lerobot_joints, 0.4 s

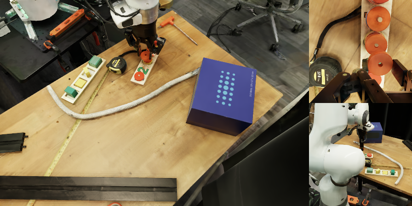R joints 11 21 -1 -128 0 149 80, 540 85 78, -1 0 -100, 94 34 -1, 35. Camera 878 -259 644, -29 34 -89, 76 65 0
{"j1.pos": 10.5, "j2.pos": 20.7, "j3.pos": -1.5, "j4.pos": -128.2, "j5.pos": -0.1, "j6.pos": 149.3, "j7.pos": 79.8, "grip.pos": 45}

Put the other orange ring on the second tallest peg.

{"j1.pos": 16.0, "j2.pos": 18.8, "j3.pos": -1.3, "j4.pos": -130.3, "j5.pos": -0.8, "j6.pos": 149.5, "j7.pos": 87.1, "grip.pos": 0}
